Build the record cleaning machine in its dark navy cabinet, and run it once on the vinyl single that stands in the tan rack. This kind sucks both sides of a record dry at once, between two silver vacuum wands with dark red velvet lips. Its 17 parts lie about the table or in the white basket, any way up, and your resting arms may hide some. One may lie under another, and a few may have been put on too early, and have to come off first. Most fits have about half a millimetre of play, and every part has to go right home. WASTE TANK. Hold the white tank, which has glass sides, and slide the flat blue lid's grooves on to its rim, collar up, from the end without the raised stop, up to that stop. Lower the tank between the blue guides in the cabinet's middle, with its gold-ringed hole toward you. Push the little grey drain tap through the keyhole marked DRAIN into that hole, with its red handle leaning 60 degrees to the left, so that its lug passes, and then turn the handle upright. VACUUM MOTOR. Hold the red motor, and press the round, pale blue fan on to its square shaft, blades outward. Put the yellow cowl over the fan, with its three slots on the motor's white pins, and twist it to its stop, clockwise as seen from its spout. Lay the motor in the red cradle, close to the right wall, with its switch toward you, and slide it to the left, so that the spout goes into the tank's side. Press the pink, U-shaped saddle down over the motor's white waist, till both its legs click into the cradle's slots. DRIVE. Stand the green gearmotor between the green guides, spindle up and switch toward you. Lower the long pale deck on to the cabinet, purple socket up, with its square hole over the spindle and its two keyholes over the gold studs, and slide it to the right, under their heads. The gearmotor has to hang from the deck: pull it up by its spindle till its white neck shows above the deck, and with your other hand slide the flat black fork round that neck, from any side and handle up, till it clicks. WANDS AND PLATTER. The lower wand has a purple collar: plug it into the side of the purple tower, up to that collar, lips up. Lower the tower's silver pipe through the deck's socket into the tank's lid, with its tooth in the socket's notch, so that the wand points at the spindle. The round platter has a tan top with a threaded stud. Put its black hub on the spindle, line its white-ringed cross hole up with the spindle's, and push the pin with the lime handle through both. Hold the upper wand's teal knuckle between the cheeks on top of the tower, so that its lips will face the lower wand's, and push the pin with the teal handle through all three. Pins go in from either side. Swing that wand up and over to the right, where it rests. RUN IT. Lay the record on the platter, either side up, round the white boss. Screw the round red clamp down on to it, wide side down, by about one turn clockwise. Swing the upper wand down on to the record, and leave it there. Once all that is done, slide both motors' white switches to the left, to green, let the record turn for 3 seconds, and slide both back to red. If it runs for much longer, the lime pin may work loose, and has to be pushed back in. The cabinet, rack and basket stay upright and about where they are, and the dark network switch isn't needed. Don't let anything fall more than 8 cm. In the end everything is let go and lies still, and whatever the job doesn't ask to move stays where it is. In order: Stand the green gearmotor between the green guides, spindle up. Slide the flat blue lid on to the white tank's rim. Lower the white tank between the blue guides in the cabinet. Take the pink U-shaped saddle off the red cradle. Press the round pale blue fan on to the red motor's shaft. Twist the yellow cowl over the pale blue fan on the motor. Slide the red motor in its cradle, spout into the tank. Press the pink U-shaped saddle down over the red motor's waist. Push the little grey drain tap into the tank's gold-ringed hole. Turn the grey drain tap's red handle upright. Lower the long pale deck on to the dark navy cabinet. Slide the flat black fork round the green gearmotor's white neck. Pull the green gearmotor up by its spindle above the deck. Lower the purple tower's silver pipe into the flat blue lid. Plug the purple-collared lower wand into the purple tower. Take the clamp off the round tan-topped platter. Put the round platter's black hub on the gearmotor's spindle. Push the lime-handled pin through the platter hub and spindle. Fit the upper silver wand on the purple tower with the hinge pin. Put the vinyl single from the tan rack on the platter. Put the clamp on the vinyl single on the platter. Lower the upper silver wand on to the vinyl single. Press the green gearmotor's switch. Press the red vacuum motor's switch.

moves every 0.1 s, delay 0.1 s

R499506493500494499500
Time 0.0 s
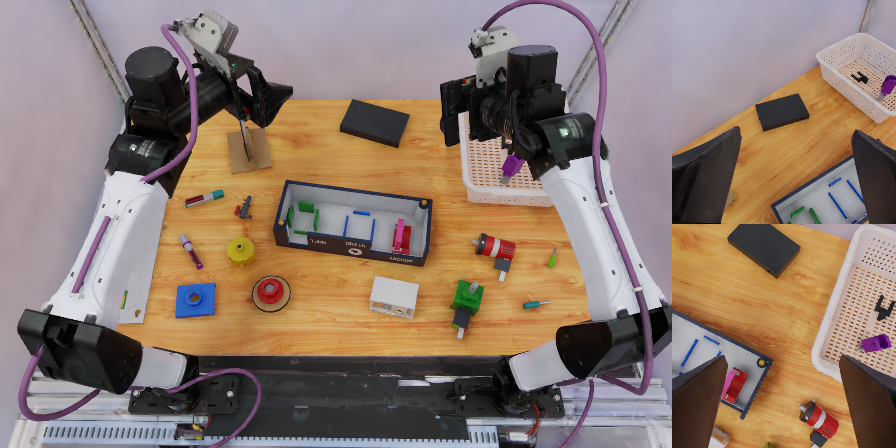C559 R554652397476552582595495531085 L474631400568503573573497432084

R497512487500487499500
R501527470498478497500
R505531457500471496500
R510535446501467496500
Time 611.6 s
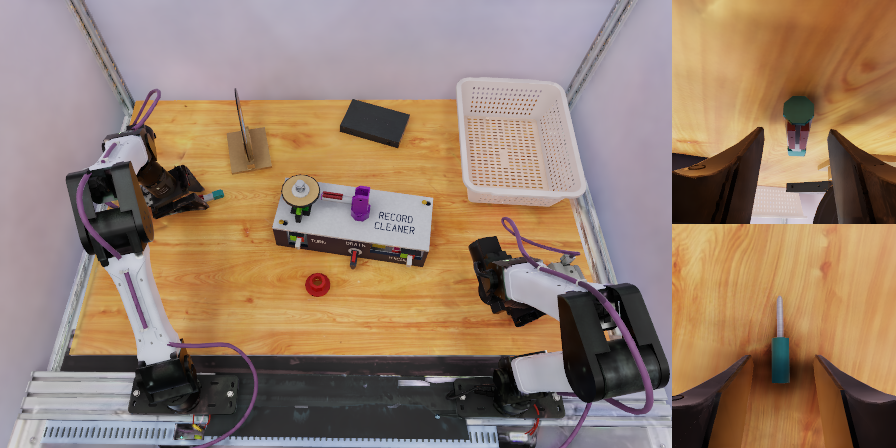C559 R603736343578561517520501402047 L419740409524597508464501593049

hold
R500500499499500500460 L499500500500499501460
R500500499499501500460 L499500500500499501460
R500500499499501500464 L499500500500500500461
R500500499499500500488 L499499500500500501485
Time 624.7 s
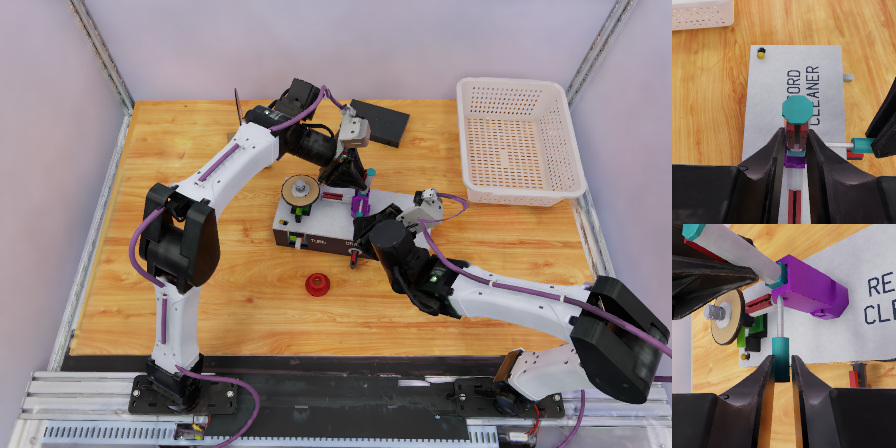C559 R511698373480535591570571488013 L515690388590541484483498402016

R500506499
R501505499
R501504499
R501503499
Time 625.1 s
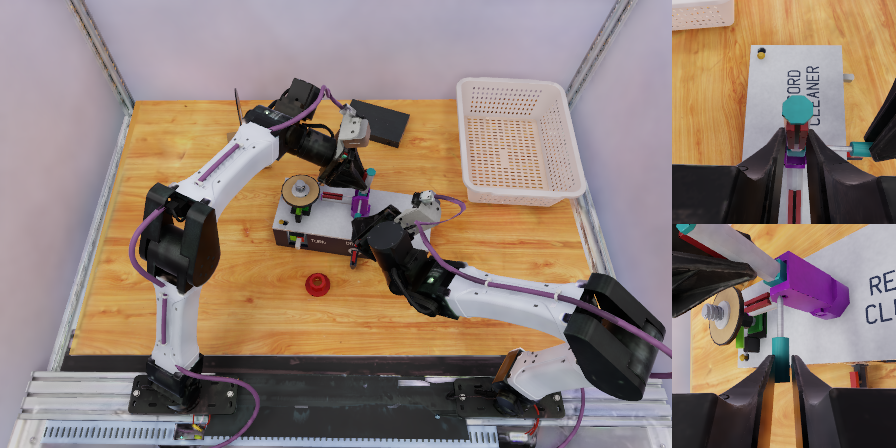C559 R511699373480535592570571488013 L515690388590541484483498402016

R501502499
hold
hold
hold
hold
R500501500
R499501500
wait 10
R500500501500499500490
R500499503500498501490
R500499504
R501499505
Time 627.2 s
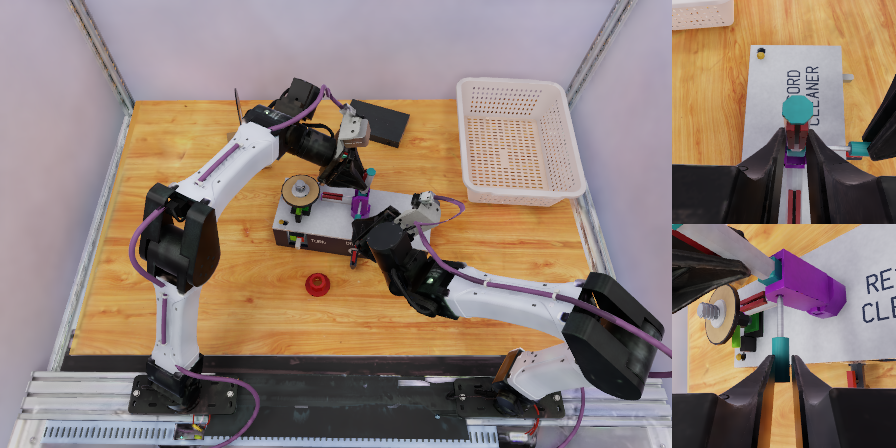C559 R511700372480535591570570488013 L515690388590541483483498402016

R501499505
R502499506501500500490
R502498505
R501498505
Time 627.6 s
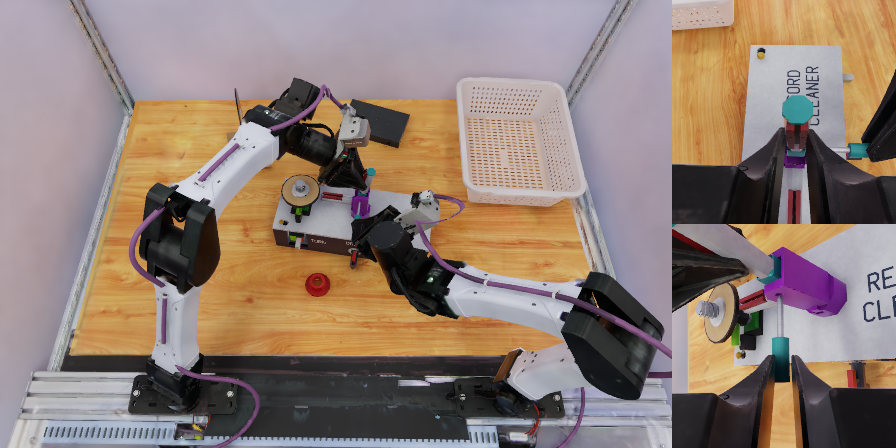C559 R511700373479536591570570488013 L515690388590541483483498402016

R502497505
R502497505
R502496504
R502496504
R501496503
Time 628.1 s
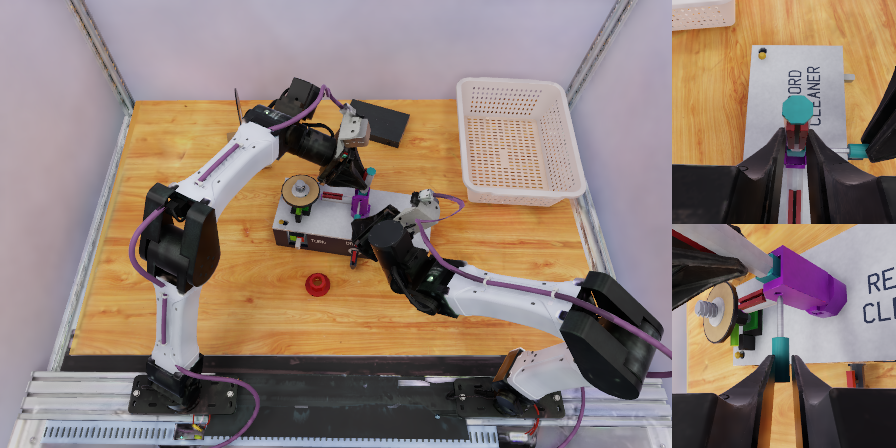C559 R511701373478536591571570489013 L515690388590541484483498401016

R501497503
R501497502
R501497502
R501497502
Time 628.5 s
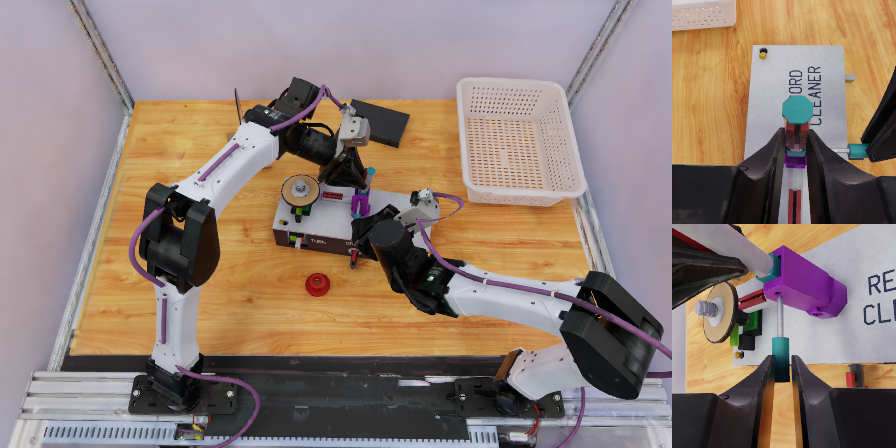C559 R511701373478536591571570489013 L515690388590541484483499401016

R501497502
R501497502
R501497502
R501497502
R501498502
R501498502
R501498502
R501498502
R501498498499501500490
R501499495498502499490
R501499495498502499490
R501498496
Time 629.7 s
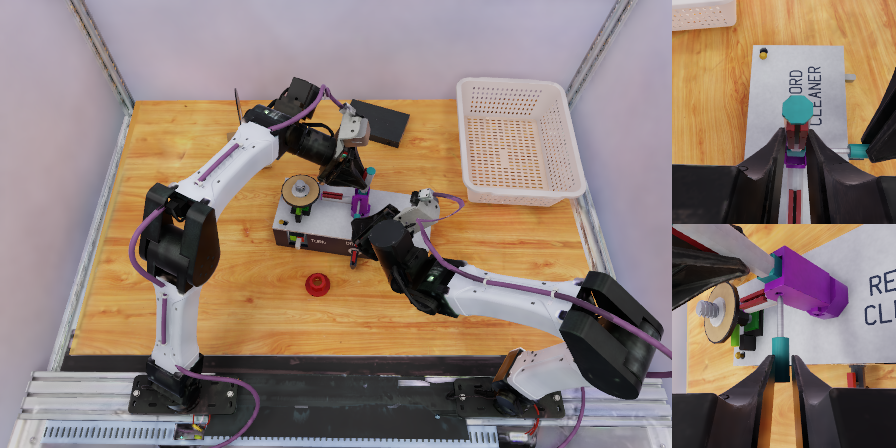C559 R511700373478536591571570489013 L515690388590541484483499401016

R500497496498501500490
R500497496
R500497496
R500497496
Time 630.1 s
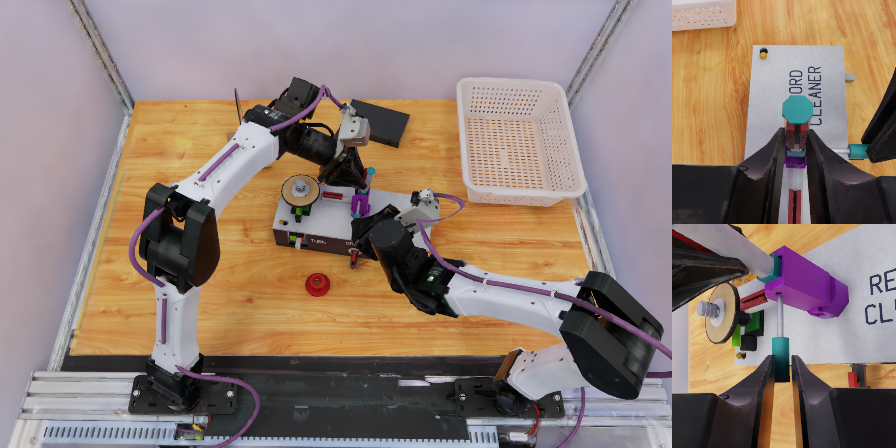C559 R511700373478536591570571489013 L515690388590541484483499401016

R500497496
R501497497
R501497498
R502498499
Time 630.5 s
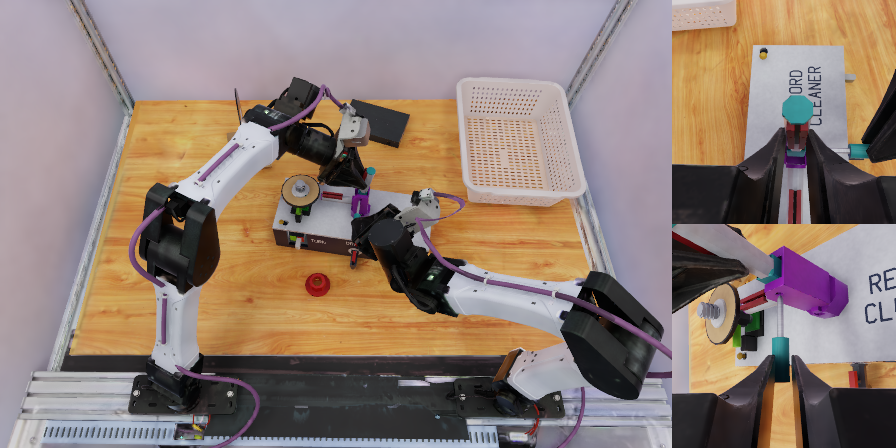C559 R511700373479537591570571488013 L515690388590541484483498401016

R500501499
R499501500
hold
R499501501
R499501502
R500501502
R500501503
R500501503
R499501503
R499501503
R499501503
R499501503
R499501503
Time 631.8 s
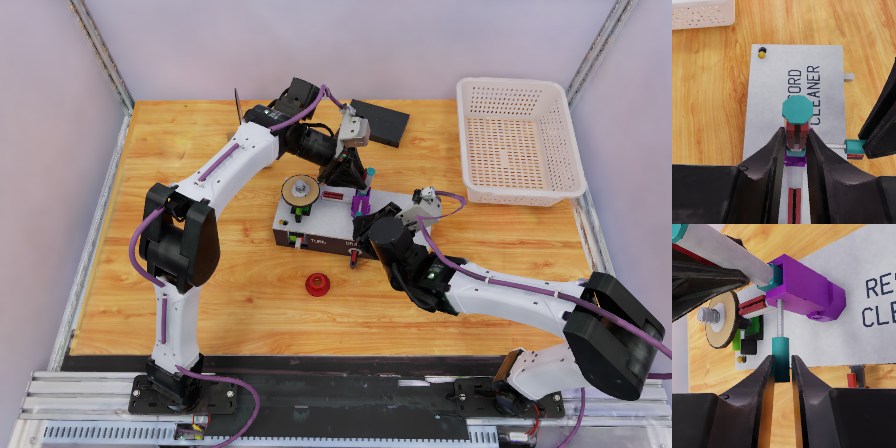C559 R511699374480537591570570487013 L515690388590542484483498401016

R499501502
R498501501
hold
R498501500
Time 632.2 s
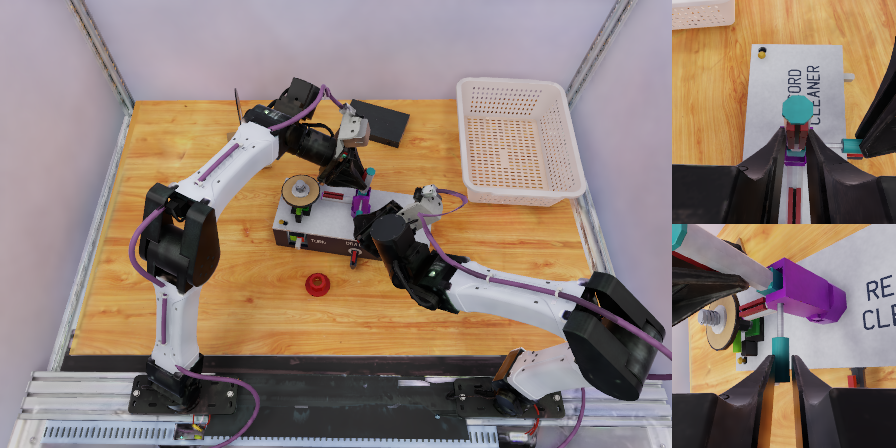C559 R512699375480537590570571487013 L515690388590542484483498401016

R498501500
hold
hold
hold
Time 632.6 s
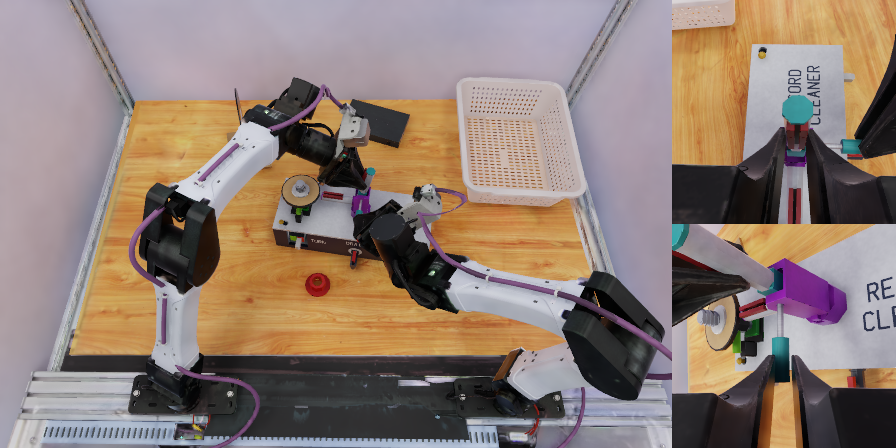C559 R512699375480537591570570487013 L515690388590541484483498401016

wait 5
R499500502501500500490
R499499505
R499499506501499500490
R500499508
R501499508
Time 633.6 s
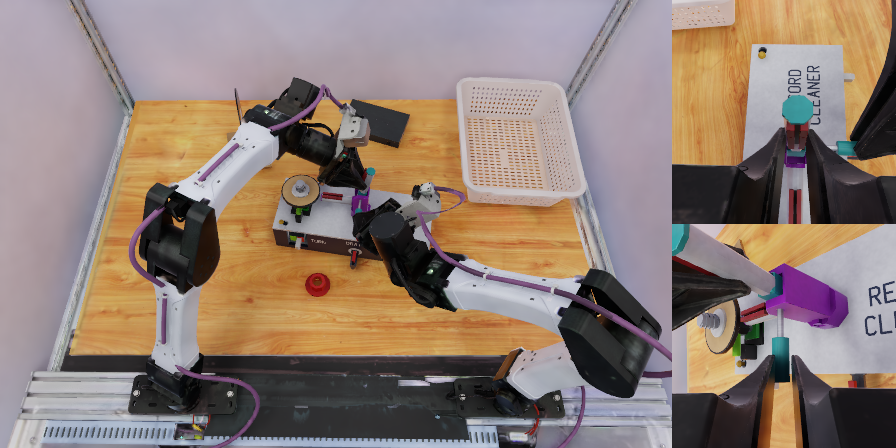C559 R511700376480537591570570487013 L515690388590541484483498401016

R500499507501499500490
R500499508
R501499508
R501499508
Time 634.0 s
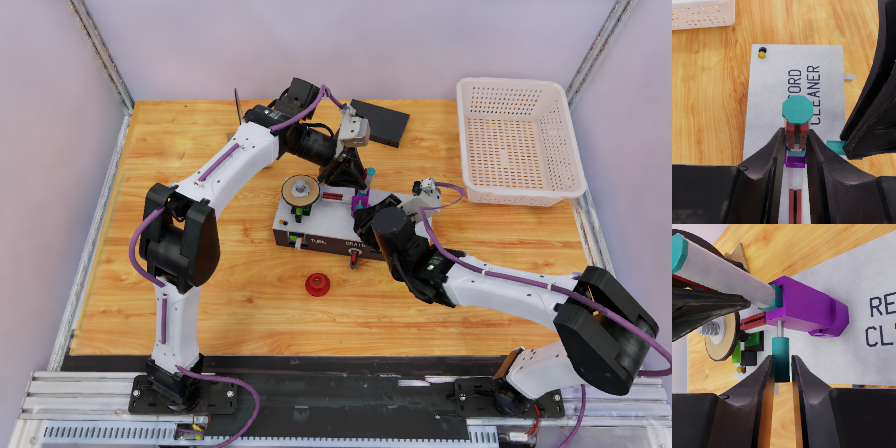C559 R512700379480536591570570488013 L515690388590541484483498401016

R501499507501500500490
R502500508
R502500508
R502500506
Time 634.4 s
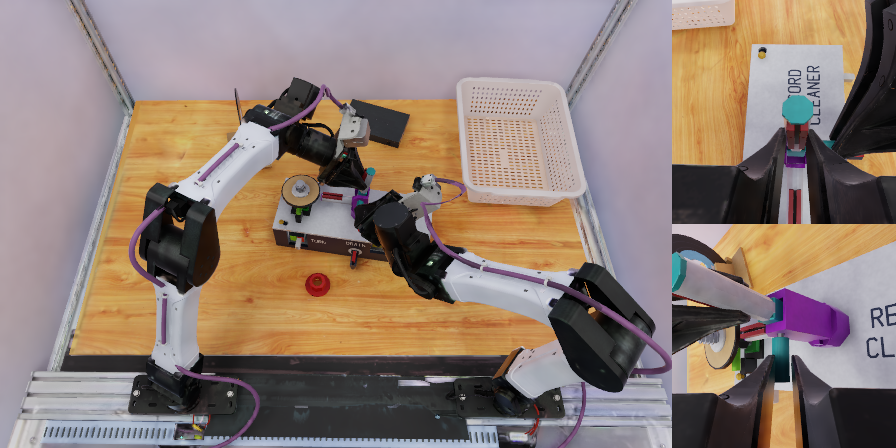C559 R512700381480536591570570488013 L515690388590541484483498401016

R501500503
hold
hold
hold
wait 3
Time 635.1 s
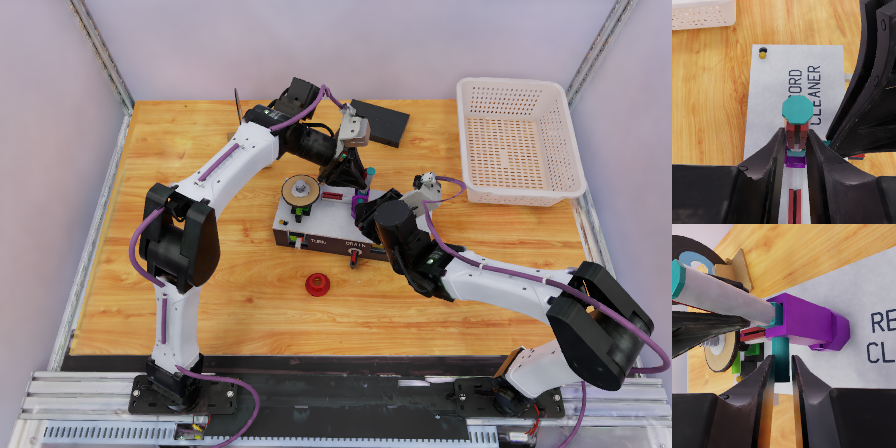C559 R512700382479536591570570488013 L515690388590541484483498401016

R501500501501501500516
R501500501501501500516
R501500501501501500515
R500502499
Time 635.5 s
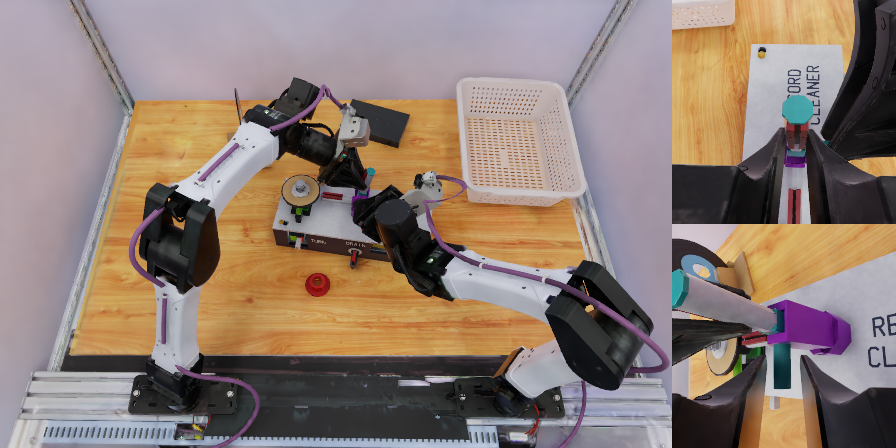C559 R513699383480535592570571489026 L515690388589542484483498401016

R499503497
R499503496
R499503496
R500503497
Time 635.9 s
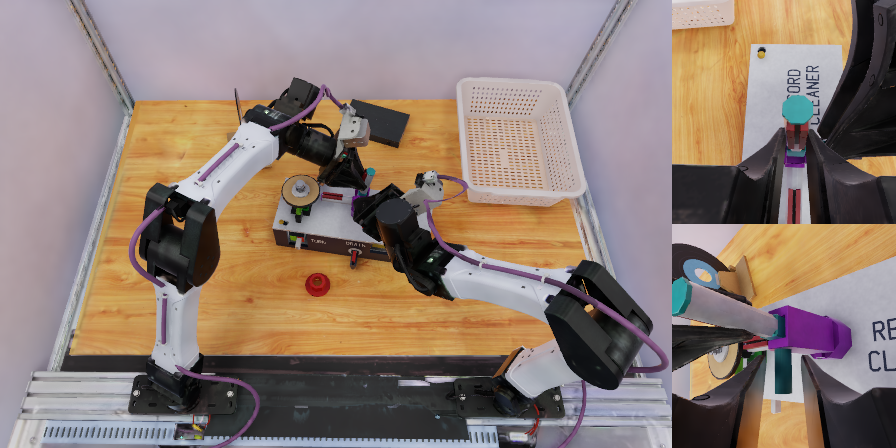C559 R513699383481534592570571489027 L515690388589542484483498401016

R500503497
R500503497
R500503497
R499503497
R500503497
R500503498
R501503499
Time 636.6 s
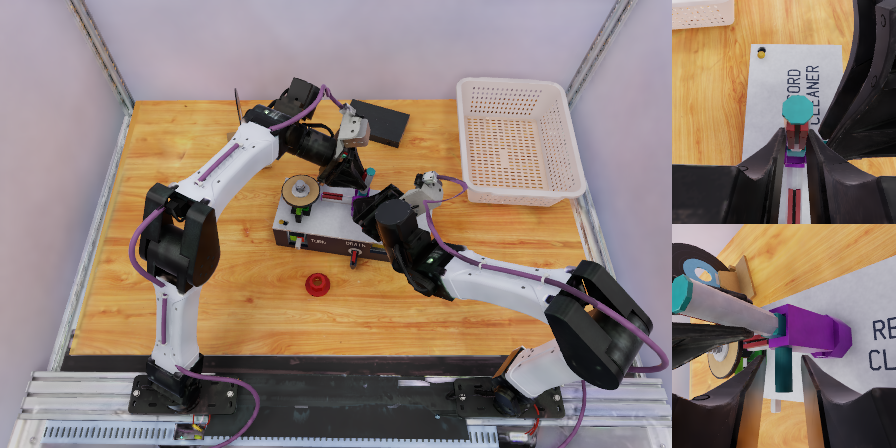C559 R513699383480534592570571489027 L515690388589542484483498401016

R501503499
R501502499
hold
hold
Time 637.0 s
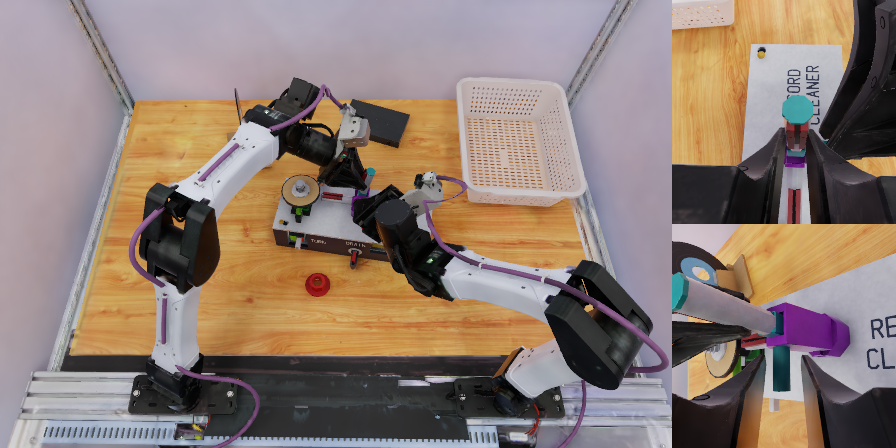C559 R513699383481535592570570488027 L515690388589542484483498401016

R502501495 L499503499500499504490
R502500491499501499500 L498506498499499507490
R503499485 L498507497500499511490
R505496482 L498507498501499514490
R506495482 L498508498501499515490
R507497488 L496508498500499513490
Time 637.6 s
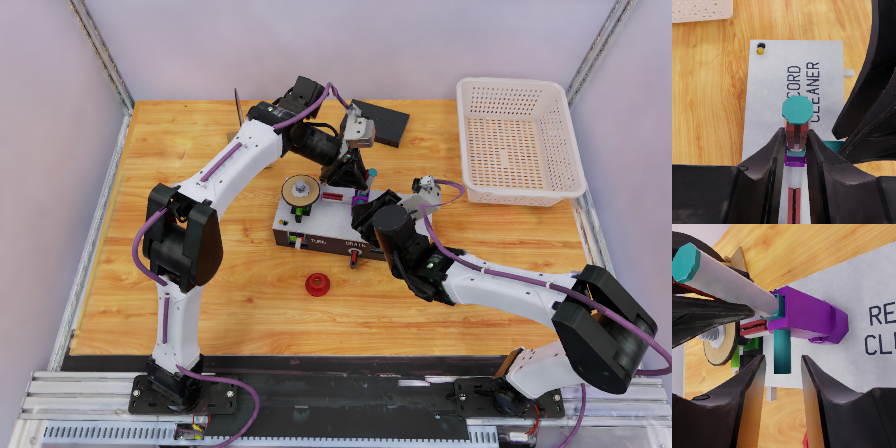C559 R512699379480535591572569489027 L516690387587547484483498401016

R506499490 L497508497500499513490
R505501491500501501500 L498507498501499513490
R504500491 L499506499501499513490
R504499493 L500504500501500511490
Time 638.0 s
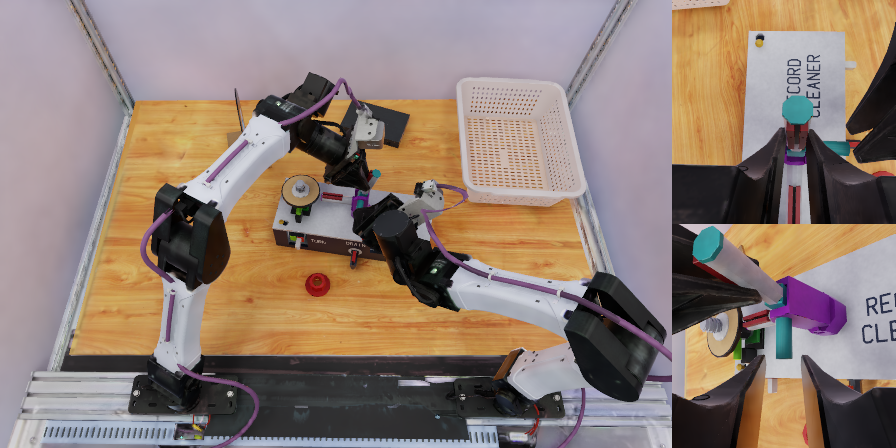C559 R513698376480535591572568489027 L517691387583554485483498401016

R503497496 L501502501501500508490
R503498498 L501501501501500506490
R503500498 L500501500502500505490
R502500498 L499501500502500504490
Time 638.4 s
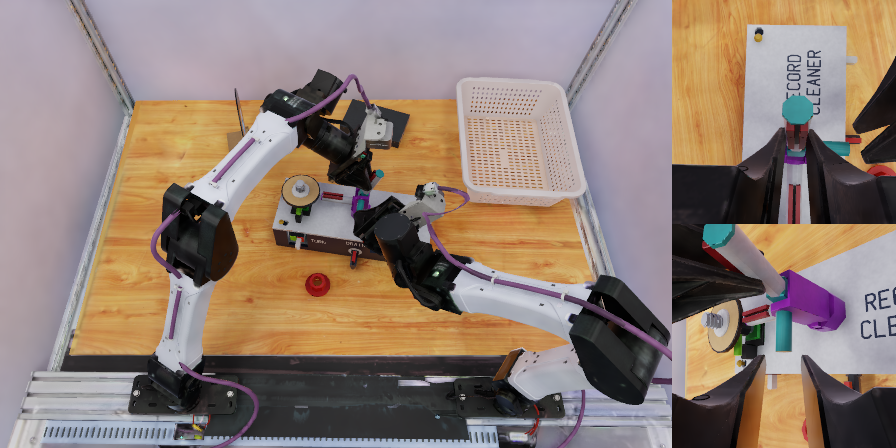C559 R513697375480535592572569490027 L517691387580559485484497401016

R502499498 L499501500502500503490
R502499498 L499501500501500503490
R502500499 L499501500501500503490
hold
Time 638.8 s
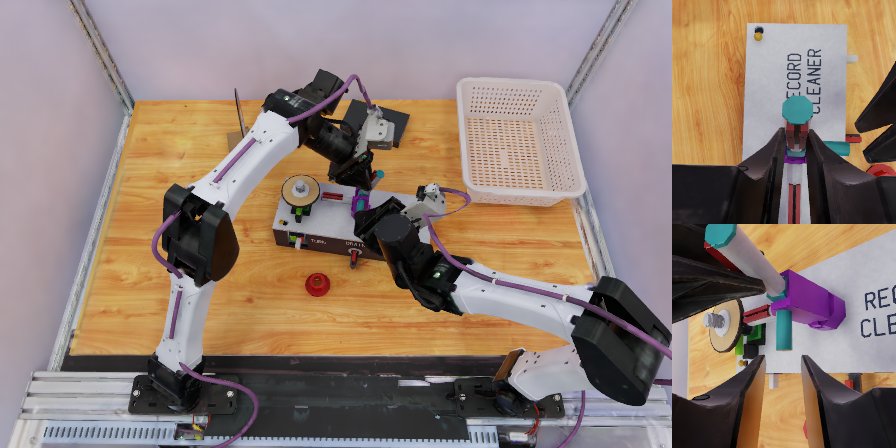C559 R513697375480534592571569489027 L518691387579560485484497401016

L499502501
L499502501
L499502501
L499502501
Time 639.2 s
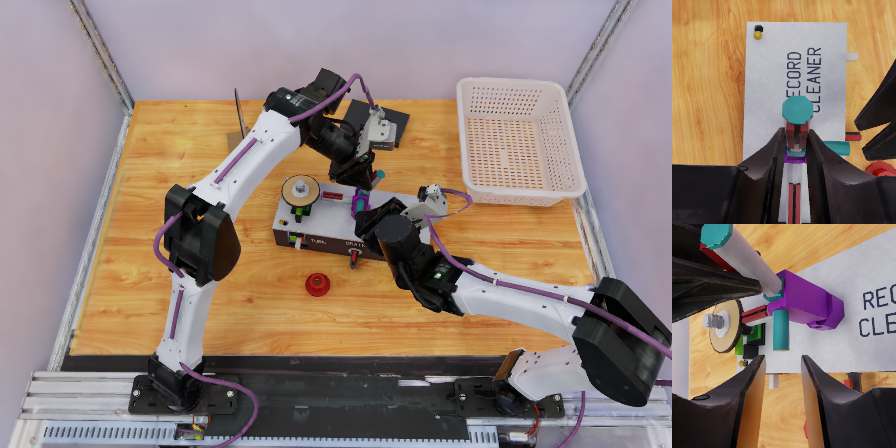C559 R514697374481535592571570489027 L518690387578561485483498401016

L499502501
L499502501
L499502501
L499502501
L499502501
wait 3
L499500500500500500516
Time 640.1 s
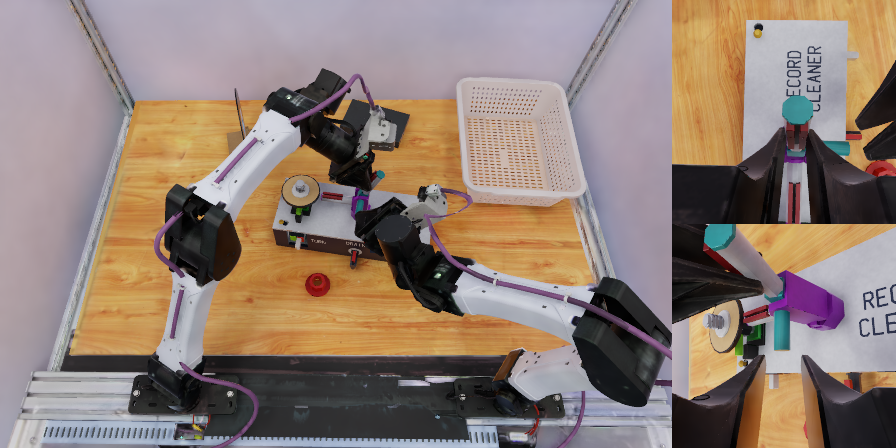C559 R514697374481535592571570489027 L518691387578561485483497401016

L499500500500500500516
L499500500500500500515
hold
hold
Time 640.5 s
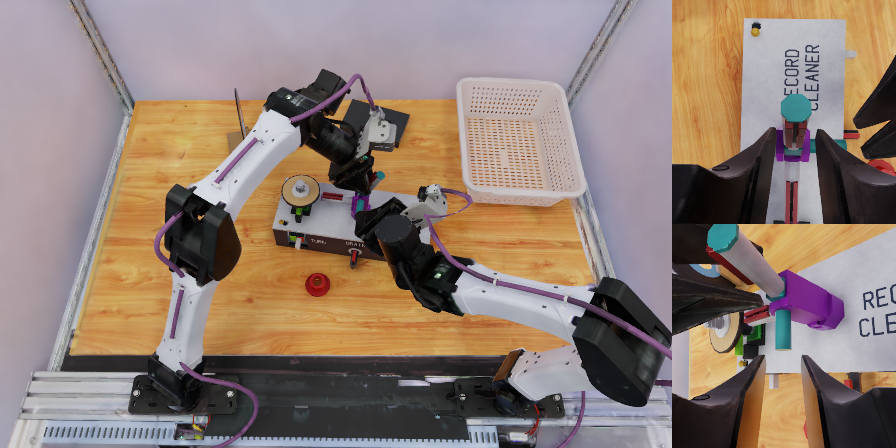C559 R514697374481535592571570489027 L517691387577562485483496401030

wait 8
R505500503500501500500 L496498500
R510500505500503500500 L491496500499500501500
R520500509499506500500 L482493504498496503506
R529499513499509500500 L473488508498491506505
